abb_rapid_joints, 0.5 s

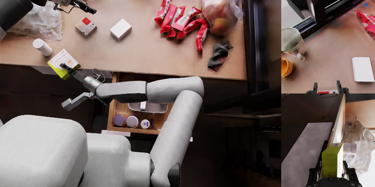R joints 71 24 -106 -113 -13 34 -1, 360 197 17, 48 82 -30, 21 23 95, 57. L joints -109 27 115 -64 -104 50 -10, 636 109 95, 42 -32 -85, -61 -79 -1, 51. Camera 108 -161 759, 22 2 -98, 7 -100 0
T_ROB_R: MoveAbsJ [70.9,24.1,-106.0,-113.3,-12.6,33.8,-1.4], vmax, fine, tool0;
T_ROB_R: g_MoveTo 57.1;
T_ROB_L: MoveAbsJ [-109.3,27.5,115.5,-64.5,-104.0,50.2,-10.4], vmax, fine, tool0;
T_ROB_L: g_MoveTo 51.3;

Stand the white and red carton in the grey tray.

T_ROB_R: MoveAbsJ [71.1,23.8,-105.6,-113.7,-12.3,34.6,-0.9], vmax, fine, tool0;
T_ROB_R: g_MoveTo 49.5;
T_ROB_L: g_MoveTo 49.7;
